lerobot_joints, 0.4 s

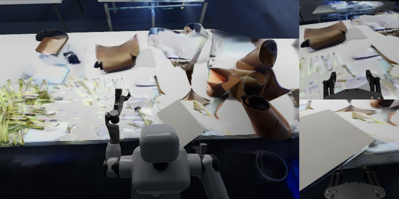R joints -63 18 4 -115 19 -16 -8, 250 -315 16, 93 -6 -35, -7 -100 1, 45. L joints -11 12 -2 -115 -13 53 -6, 572 231 245, 95 -14 -29, -15 -99 0, 72. Camera -177 43 1282, 55 -1 -83, -2 -100 -1
{"right_j1.pos": -62.8, "right_j2.pos": 17.8, "right_j3.pos": 4.5, "right_j4.pos": -114.7, "right_j5.pos": 19.0, "right_j6.pos": -16.2, "right_j7.pos": -7.5, "right_grip.pos": 62, "left_j1.pos": -11.4, "left_j2.pos": 11.8, "left_j3.pos": -1.8, "left_j4.pos": -115.3, "left_j5.pos": -12.5, "left_j6.pos": 53.1, "left_j7.pos": -5.8, "left_grip.pos": 100}

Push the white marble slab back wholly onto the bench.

{"right_j1.pos": -58.0, "right_j2.pos": 17.5, "right_j3.pos": 2.5, "right_j4.pos": -115.3, "right_j5.pos": 18.0, "right_j6.pos": -12.0, "right_j7.pos": -8.9, "right_grip.pos": 63, "left_j1.pos": -11.4, "left_j2.pos": 11.8, "left_j3.pos": -1.8, "left_j4.pos": -115.3, "left_j5.pos": -12.5, "left_j6.pos": 53.1, "left_j7.pos": -5.8, "left_grip.pos": 100}
